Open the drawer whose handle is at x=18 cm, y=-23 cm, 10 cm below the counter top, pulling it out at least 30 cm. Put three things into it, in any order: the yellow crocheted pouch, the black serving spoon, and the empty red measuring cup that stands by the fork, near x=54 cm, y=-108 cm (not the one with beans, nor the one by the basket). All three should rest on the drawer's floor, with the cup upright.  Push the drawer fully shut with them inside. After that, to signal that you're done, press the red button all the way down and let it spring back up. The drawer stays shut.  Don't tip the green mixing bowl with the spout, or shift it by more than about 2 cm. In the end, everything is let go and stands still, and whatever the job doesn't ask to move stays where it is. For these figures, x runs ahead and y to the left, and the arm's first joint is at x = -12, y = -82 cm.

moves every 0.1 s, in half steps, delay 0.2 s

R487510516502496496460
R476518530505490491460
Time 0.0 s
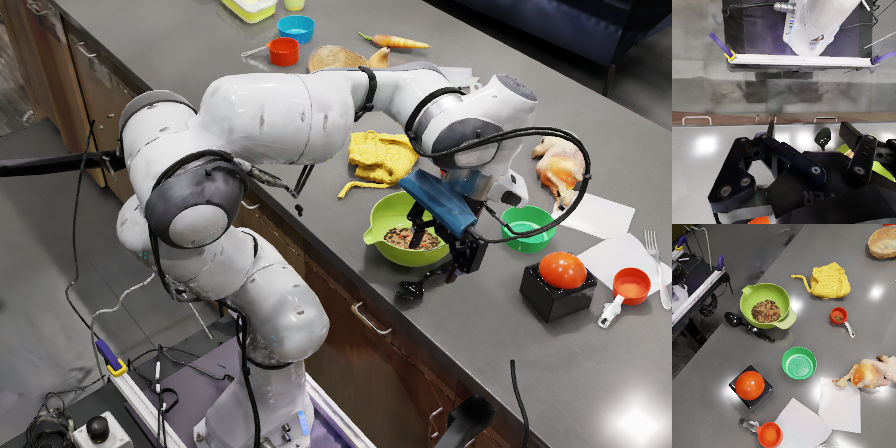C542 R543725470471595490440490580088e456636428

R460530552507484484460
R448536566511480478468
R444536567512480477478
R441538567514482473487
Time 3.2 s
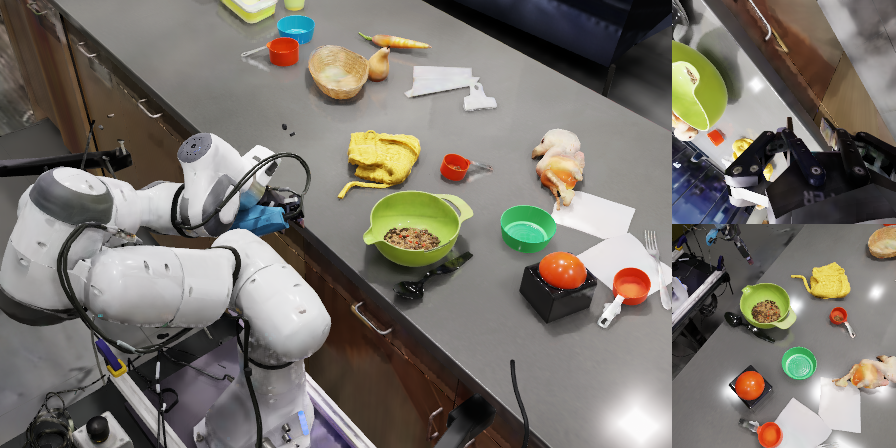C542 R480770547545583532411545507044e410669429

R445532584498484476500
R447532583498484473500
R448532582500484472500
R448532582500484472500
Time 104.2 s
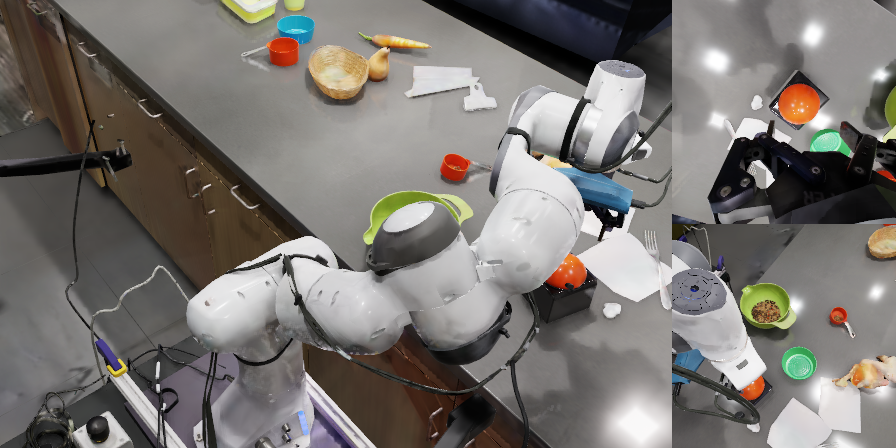C542 R615736502500600500411500546088e537670412

hold
hold
hold
hold
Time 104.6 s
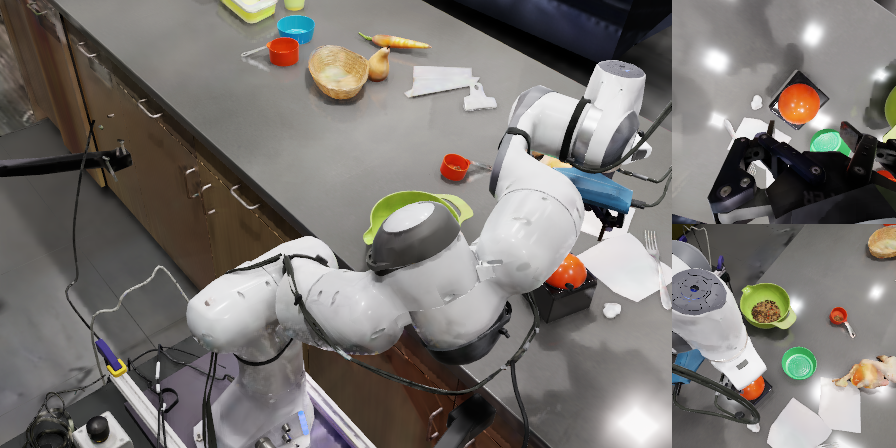C542 R615736502500600500411500546088e537670412

hold
hold
hold
hold
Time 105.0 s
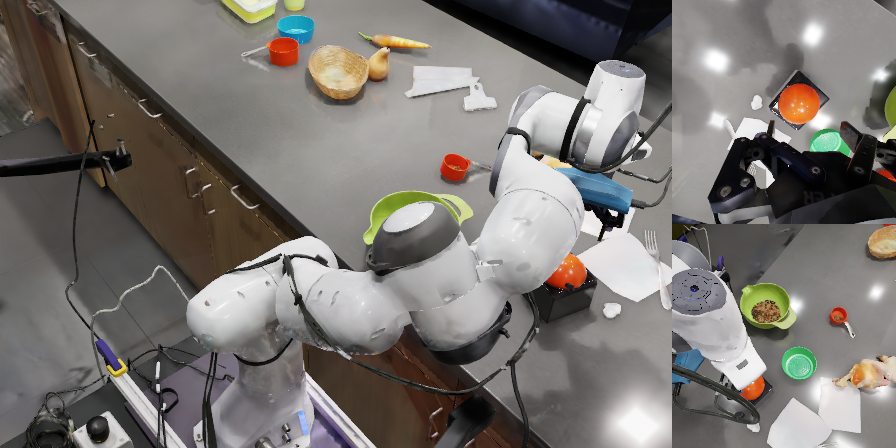C542 R615736502500600500411500546088e537670412

hold
hold
hold
hold
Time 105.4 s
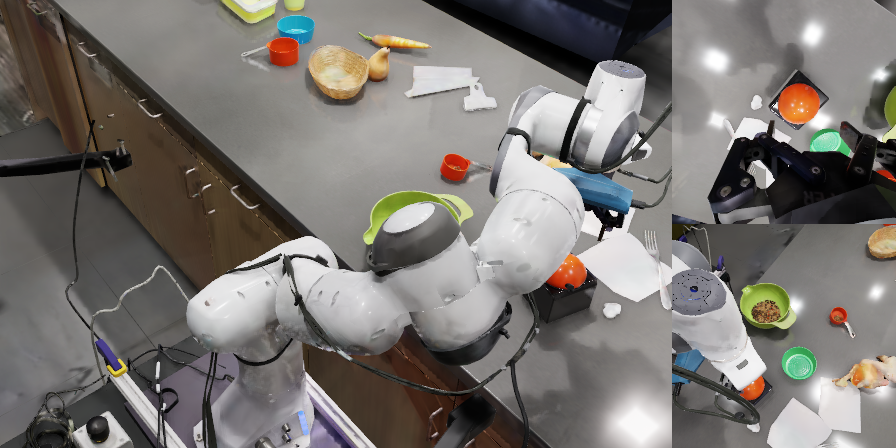C542 R615736503500600500411500545088e537670412

done
